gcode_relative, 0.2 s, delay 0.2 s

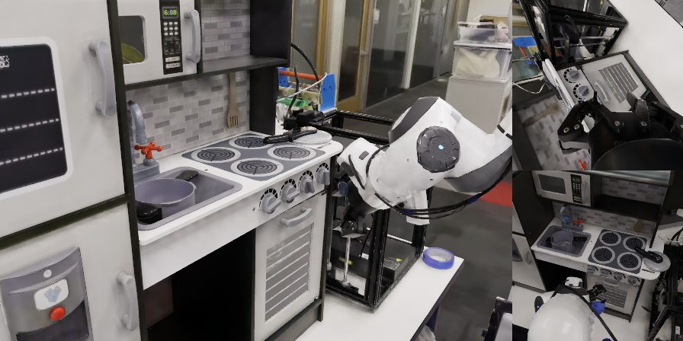R 519 62 458, 62 -44 -65, -36 57 -73, 69. Camera 156 884 886, 53 -77 -36, -82 -58 1

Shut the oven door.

M2
